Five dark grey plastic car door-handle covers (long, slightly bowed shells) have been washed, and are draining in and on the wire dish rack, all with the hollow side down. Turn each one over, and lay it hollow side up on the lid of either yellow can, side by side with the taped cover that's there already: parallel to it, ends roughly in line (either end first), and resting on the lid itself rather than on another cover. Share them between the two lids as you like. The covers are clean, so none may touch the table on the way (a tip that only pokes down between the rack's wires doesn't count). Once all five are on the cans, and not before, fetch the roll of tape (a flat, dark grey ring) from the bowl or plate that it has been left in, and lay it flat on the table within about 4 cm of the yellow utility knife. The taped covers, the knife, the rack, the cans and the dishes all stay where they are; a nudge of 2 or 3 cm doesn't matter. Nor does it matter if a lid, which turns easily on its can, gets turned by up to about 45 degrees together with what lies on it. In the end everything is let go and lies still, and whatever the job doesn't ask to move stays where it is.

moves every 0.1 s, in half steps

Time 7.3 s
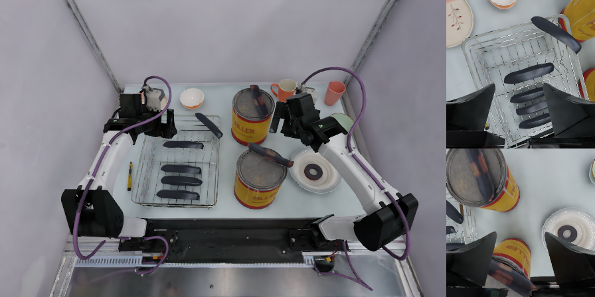C559 R554678377501567575597516484088 L443689386531568566594488468088

L519506516500484503466
L538510530501466504466
L554514545502452506475
L562510557505442507500
L550504568509434506500
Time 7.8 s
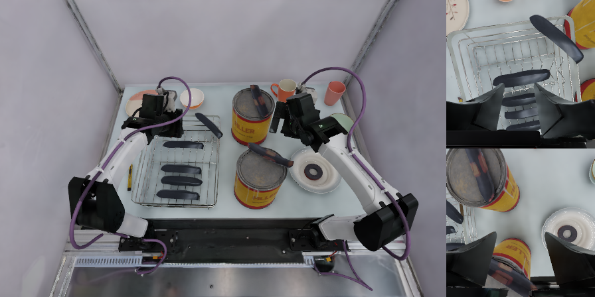C559 R554678377501567575597516484088 L452694388520573565598491480054

L544488577515428507500
L545474581521426505500
L545470578521426505500
L547476570519426506500
L543486561515426507500
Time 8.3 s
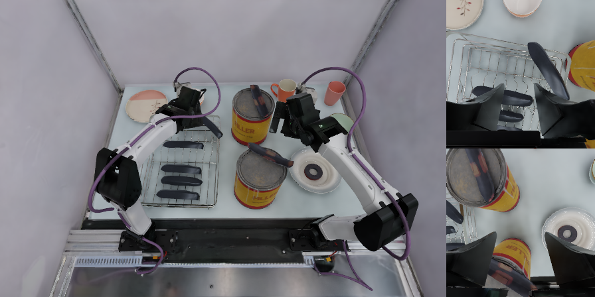C559 R554678377501567575597516484088 L465697401489571569598497519054

L537490550511430509500
L526492538509436509500
L516490526509444509500
L500486510507458507500
L498486504506466508500
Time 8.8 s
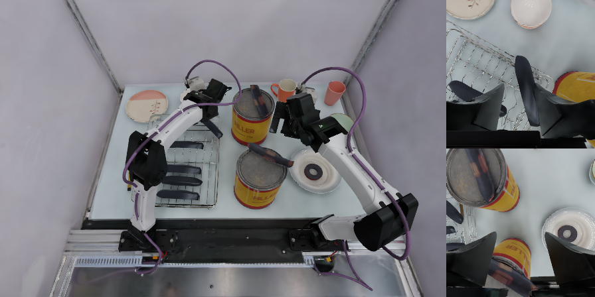C559 R554678377501567575597516484088 L472700409467569564588499547054

L500486503506470508500
L506484508506474508500
L507490507504478509500
L504492502502480510500
L504490502504480509500
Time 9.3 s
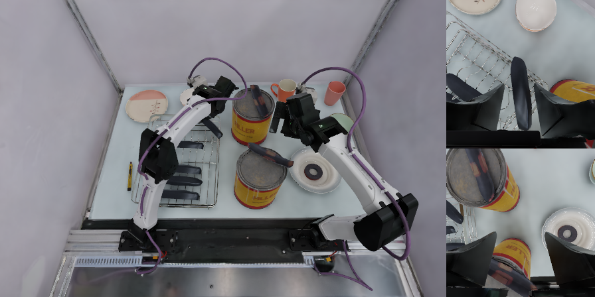C559 R554678377501567575597516484088 L475700412459569560582500557054

L504488502505480511500
L500488497504484509500
L495488493502488510500
L490486490502492510500
L490482492504494509500
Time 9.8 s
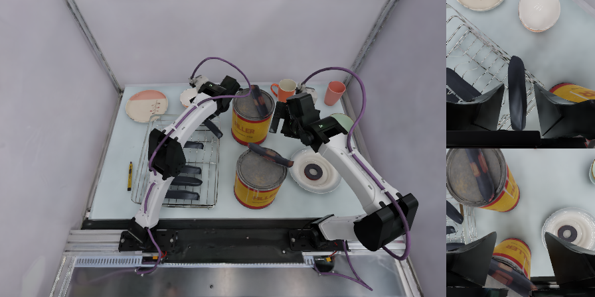C559 R554678377501567575597516484088 L476701412454569556578501563054

L493482497506496508500
L494482499506498508500
L497484500505498507500
L497490500503498505500
L498496501
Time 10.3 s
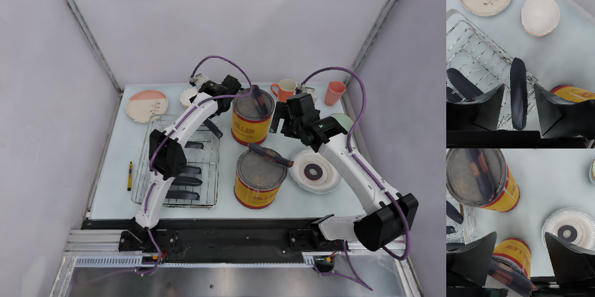C559 R554678377501567575597516484088 L476698412451566557577502564054

hold
L498504501
hold
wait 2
L502514499
L502530496500496500500
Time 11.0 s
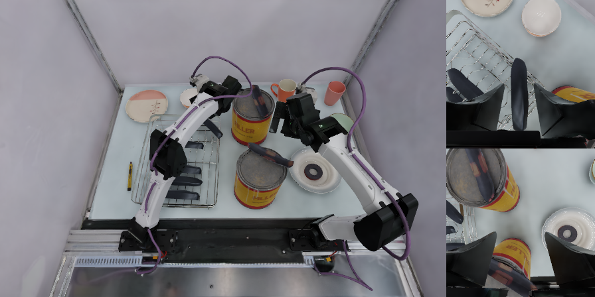C559 R554678377501567575597516484088 L475699412450565557577503564054

L502542496
L505538497
L506532501
L507516503507498495500
L505508504507498495500
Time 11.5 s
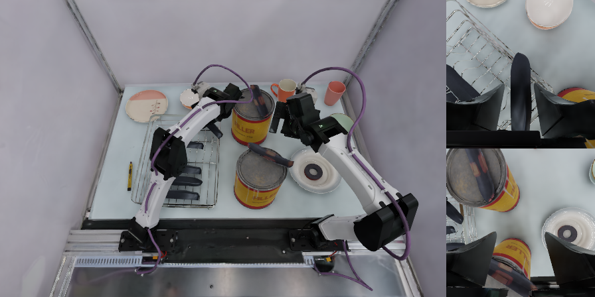C559 R554678377501567575597516484088 L475707411448566554575506565054

L505502504507498495500
L504506502507500495500
L503510500
L502512499
L504496502507500495500
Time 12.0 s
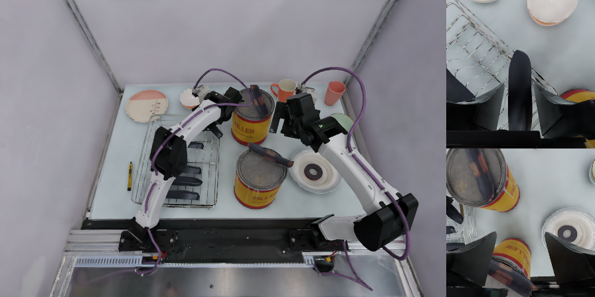C559 R554678377501567575597516484088 L475712411447566553575506566054

L504484502507500495500
L504480502507500495500
L503480500507500495500
L503480500507500495500
L503480500507500495500
L502480499505500497500
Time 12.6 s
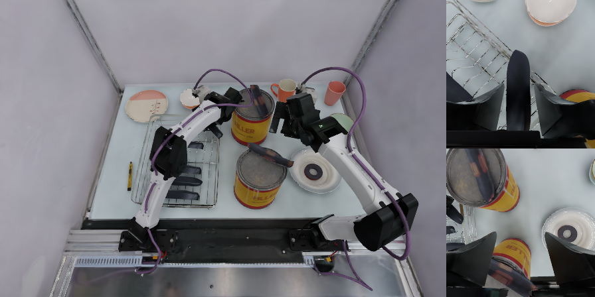C559 R554678377501567575597516484088 L475712411448566554575505566054

L502482499
L502484499
L500492500
hold
L500504500
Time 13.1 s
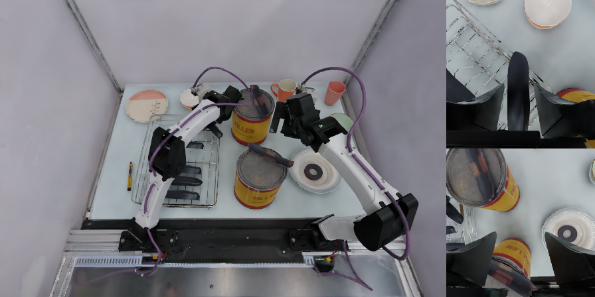C559 R554678377501567575597516484088 L476709411449566556575502566054

L499504498
L499504498
L499504498
L499504498
L499504498
L500504500
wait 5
L500502500500500500469
L500502500500500500469
L500502500500500500478
L500502500500500500488
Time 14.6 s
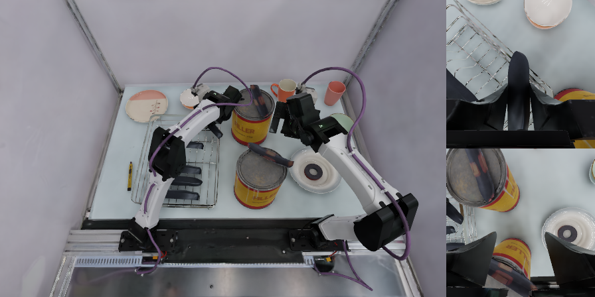C559 R554678377501567575597516484088 L476710411449566556575502566037

L500502500500500500488
L500502500500500500488
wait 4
R480490502499498513500 L499472498502500499490
R462480505499496523500 L498442497502502496490
R453474506498494528500 L498426497504502495490
R436460510499494537500 L496406491511502485490
R426446513501492546500 L491400484516504477490
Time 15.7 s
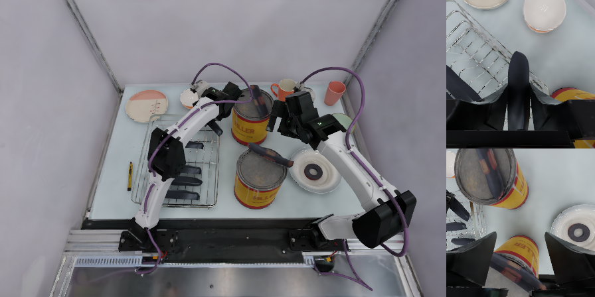C559 R549677378492568572595527485088 L475703411450565557575500566037

R414440514501492553500 L486402473520506466490
R409440513501490558500 L488406476526508457490
R405442515503490559500 L493418483530510449490
R401440519504490561500 L499430491532512448490
R396438522506490561500 L499438498533512445490
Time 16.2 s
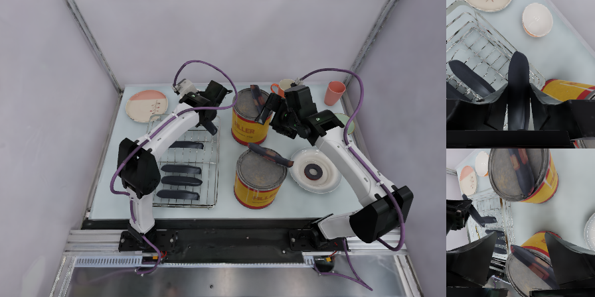C559 R537674378473567569586550486088 L472690403463565566574478563037

R393436521508488563500 L503438500535514446490
R389434519508488563500 L506434501537516445490
R391438518508488563500 L507428500537516445490
R393448514505488563500 L509422499539516444490
R394454513504486561500 L509420499539516444490
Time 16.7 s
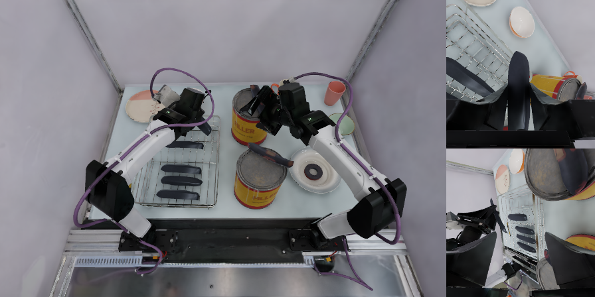C559 R520669382449553568564576488088 L468681397484558579565446553037

R396452512505486563500 L509422496539516444490
R395446515506486564500 L509420496539516444490
R396442512506486564500 L509418496540516442490
R398438511508488563500 L508416494541518444490
R399434510508488563500 L509414491541518444490
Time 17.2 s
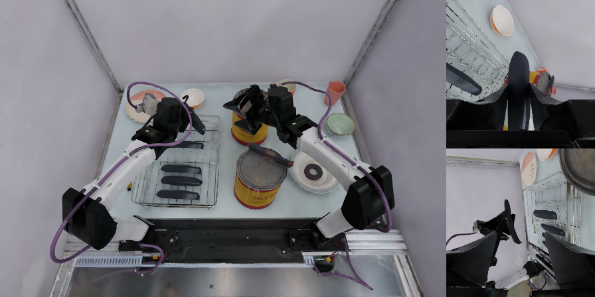C559 R504668385432537564537592487088 L464673393501545589549422539037

R400434507509488565500 L508410490541518444490
R402432503509488565500 L509408489543518446490
R410434497508488560500 L509412489540518450490
R427436493510490552500 L511420492535518459490
R440434488511492544500 L514428495531518464490
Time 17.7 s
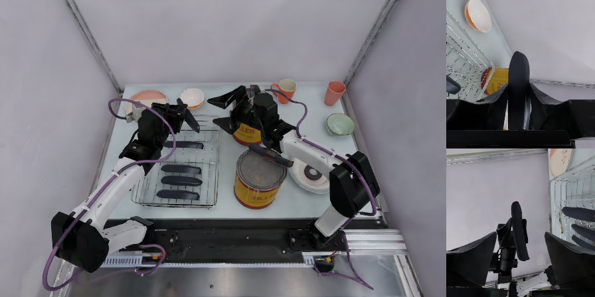C559 R488665386422517561510599486088 L462664389512527596527407523037

R452440485511492536500 L512436496526516472490
R457448484510494532500 L512444496523516477490
R462458485508494526500 L511448495521514481490
R468466486508496521500 L509450496519512482490
R472470488508498519500 L509456496518512485490
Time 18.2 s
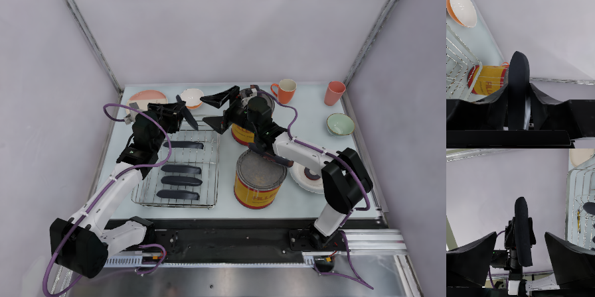C559 R482661384419506558498599487088 L462660388516519597518403516037

R474470491507500517500 L508458497517512486490
R474472491507500517500 L506458498518512487490
R477474492506500515500 L508460497518512487490
R483474493508500514500 L508462497516512489490
R488474494508500511500 L510464498514512492490
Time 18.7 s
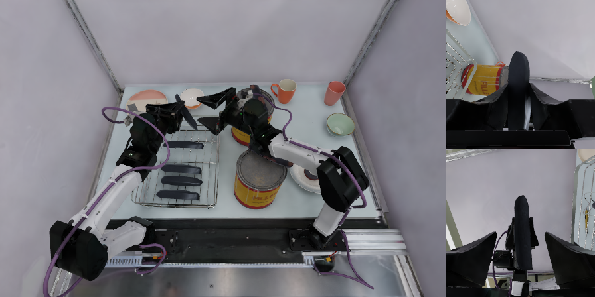C559 R478660383418502557493599487088 L462659388518515597513402513037

R492476496509500509500 L509464499513510494490
R492478496507500507500 L509466499512510496490
R492480496507500507500 L509468499512510496490
R492482496507500507500 L509470499512510496490
R494482495506500505500 L507476500508508497490
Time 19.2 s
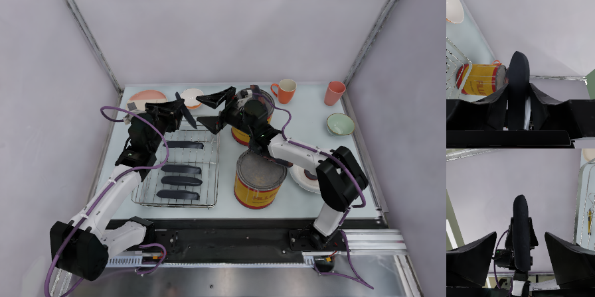C559 R477658383418499557491599489088 L462656388521511597511401509037

R495486496503500505500 L506484498506506498490
R499490498 L504492499
R501494502 L502494499
hold
hold
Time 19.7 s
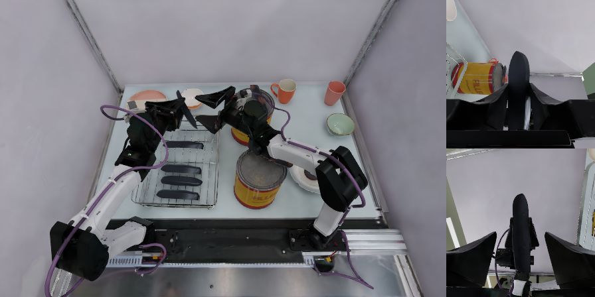C559 R477657383418496557489599491088 L463654388524509597510401506037

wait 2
R488494496503500498500
R475488493506500498500
R468486489506500498500
R465484488506500498500
R471484491508500497500
R478488496507502495500
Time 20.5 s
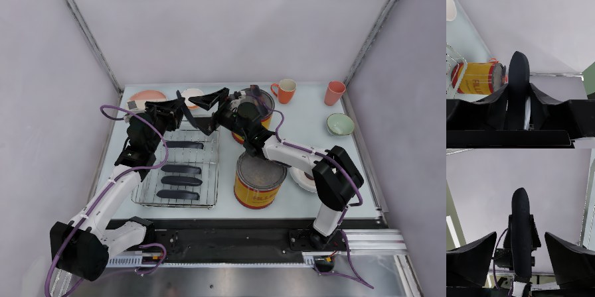C559 R472656380418495556488599491088 L463654388524509597510401506037

R480494497507502495500
R480498497504502495500
R479502495504502495500
R479498495
R486496498
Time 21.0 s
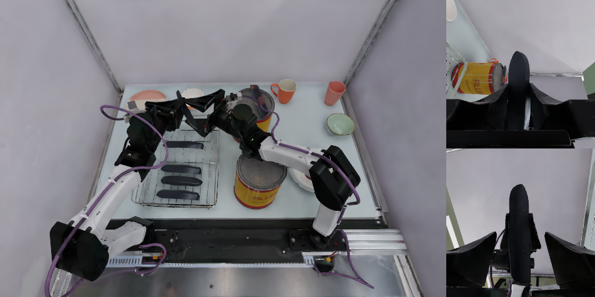C559 R468657379418495557488599491088 L463654388524509597510401507037

R492494499
R497494502505500497500
R497494502
R497494502
R497492502
R498494501
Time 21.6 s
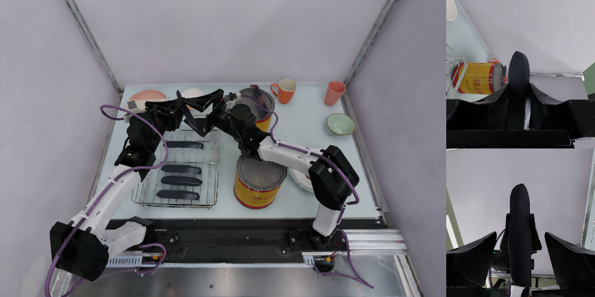C559 R468656379418494557488599493088 L463654388524509597510401507037

hold
R499504498
R500504500
hold
hold
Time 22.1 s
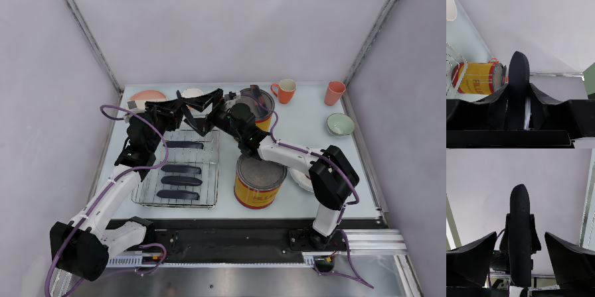C559 R468656379418496557490599494088 L463654388524509597510401507037

R500498500500500500460
R500498500500500500460
R500498500500500500460
R500498500500500500475
R500498500500500500479
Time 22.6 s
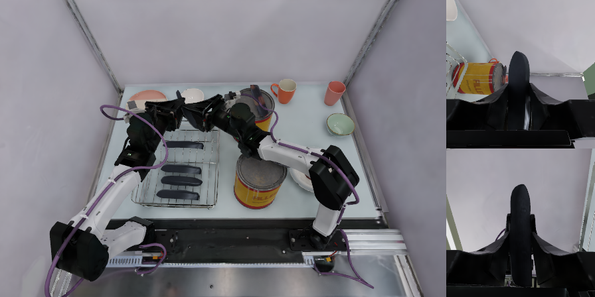C559 R468656379418496557490599494038 L463654388523509597511401507037

R500500500500500500487
R500500500500500500488
R500500500500500500488
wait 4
L500500500500500500518
L501500502500500500518
L501500502500500500516
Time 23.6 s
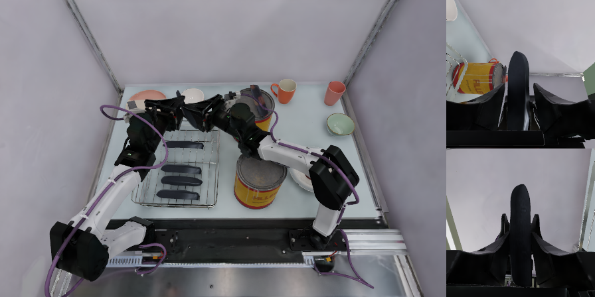C559 R468656379418496557490599493037 L463654388523509597511401507052

hold
hold
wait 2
R523502508502502496490 L480506492502506506500
R547506518504502492490 L460508482505512511500
R565510520506502484490 L459518480509522520500
